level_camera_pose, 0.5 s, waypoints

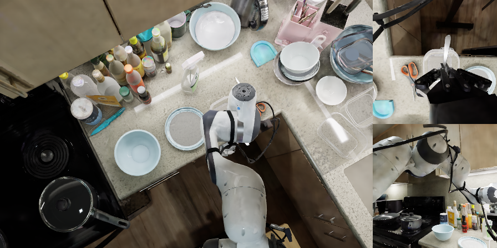R 200 1223 202, 9 98 -17, -87 0 -50, 9. Camera 1303, 0 98 18, 100 0 0
R550806301509598483413500450009

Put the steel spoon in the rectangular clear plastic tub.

R550813303509599485413500451000
